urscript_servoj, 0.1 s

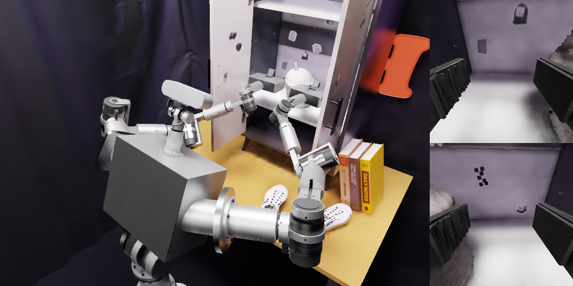R joints 9 88 58 -43 150 -55 -115, 962 -80 439, 99 -5 -11, -5 -100 0, 71. L joints -14 94 -64 -43 34 60 -59, 964 147 434, 99 6 -11, 6 -100 0, 71. Base. Camera -314 -572 1033, 62 54 -56, 66 -75 0
servoj([0.1641, 1.5318, 1.0050, -0.7589, 2.6167, -0.9648, -2.0071]) # right
rq_move(3) # right
servoj([-0.2399, 1.6396, -1.1229, -0.7539, 0.5907, 1.0477, -1.0329]) # left
rq_move(2) # left
set_base([0.000, 0.000, 0.0000])

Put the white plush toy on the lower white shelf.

servoj([0.1630, 1.5319, 1.0051, -0.7628, 2.5981, -0.9953, -1.9973]) # right
rq_move(1) # right
servoj([-0.2413, 1.6396, -1.1206, -0.7529, 0.6112, 1.0730, -1.0495]) # left
rq_move(0) # left
set_base([0.000, 0.000, 0.0001])
